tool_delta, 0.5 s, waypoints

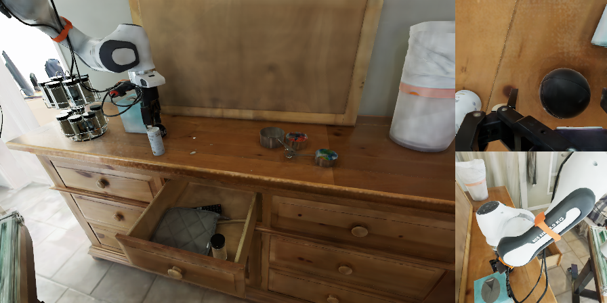R -301 360 770, 0 100 -2, -3 2 100, 87. Camera 402, -4 53 85, 100 7 0

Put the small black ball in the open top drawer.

R498507516497499499501
